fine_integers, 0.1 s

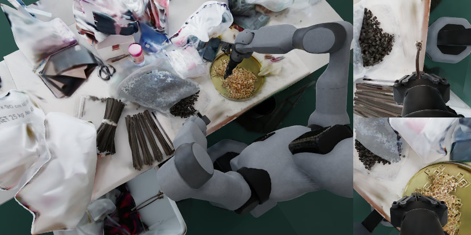R 486 -154 86, -10 20 -97, 59 -78 -22, 2. L 287 216 119, 1 0 -100, -99 -15 -1, 8. Camera 192 348 1218, 20 -12 -97, -51 -86 0
48646,-15444,8555,-27680,-9226,492,225,28741,21569,11870,-23751,20475,-79,836

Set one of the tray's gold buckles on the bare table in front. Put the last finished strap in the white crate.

42765,-13512,8537,-27252,-7757,877,0,24884,27764,11778,-23637,20752,37,0
